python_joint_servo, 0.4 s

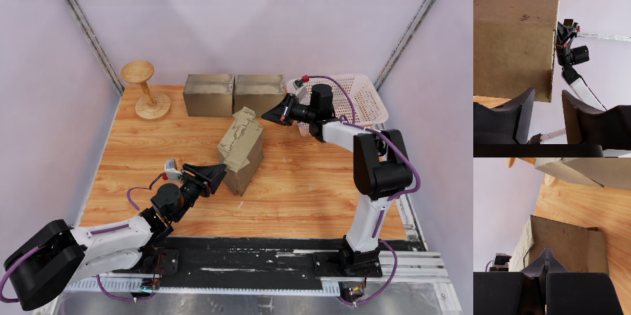R joints 11 114 71 23 -48 48, 461 -68 172, 47 86 -22, 31 -39 -87, 0. L joints -45 61 6 50 -15 -92, 238 78 181, 86 -51 -8, 8 -2 100, 39. Camera -117 14 859, 51 2 -86, 2 -100 -2
right.servo_j([0.198, 1.989, 1.243, 0.410, -0.846, 0.832])
right.gripper.move(0.000)
left.servo_j([-0.789, 1.064, 0.111, 0.876, -0.255, -1.598])
left.gripper.move(0.039)

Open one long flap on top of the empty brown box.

right.servo_j([0.251, 2.023, 1.252, 0.449, -0.791, 0.880])
left.servo_j([-0.762, 1.265, 0.118, 1.159, -0.214, -1.558])
left.gripper.move(0.038)
